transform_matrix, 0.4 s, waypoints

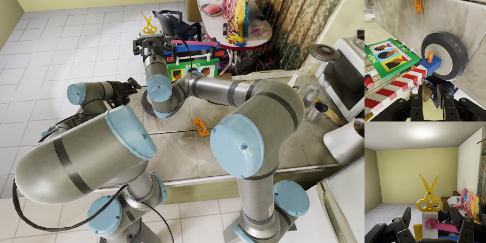R 598 120 455, 100 8 -1, 8 -100 -1, 75. L 540 220 219, 57 -53 -63, -12 70 -70, 29. Camera -155 49 945, 56 -3 -83, -9 -100 -3
right matrix: 0.007 0.083 0.997 0.598 -0.011 -0.997 0.083 0.120 1.000 -0.012 -0.007 0.455; gripper: 0.075
left matrix: -0.812 -0.123 0.571 0.540 -0.479 0.699 -0.531 0.220 -0.334 -0.705 -0.626 0.219; gripper: 0.029

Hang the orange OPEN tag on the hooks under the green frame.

right matrix: 0.054 0.083 0.995 0.553 -0.009 -0.996 0.083 0.093 0.999 -0.013 -0.053 0.461
left matrix: -0.841 -0.175 0.512 0.529 -0.449 0.754 -0.480 0.182 -0.302 -0.633 -0.713 0.199; gripper: 0.071
